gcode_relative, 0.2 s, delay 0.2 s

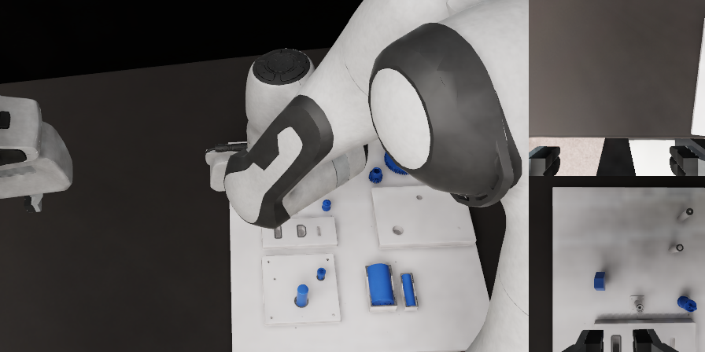R 446 -105 71, 0 0 -100, -11 -99 0, 21. L 330 244 308, -2 0 -100, -1 -100 0, 78. Camera -112 9 963, 55 -9 -83, -16 -99 0

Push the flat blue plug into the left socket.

T1 G91 G1 X6.9 Y2.6 Z-2.7 A0.0 B0.0 C0.0 S23.5
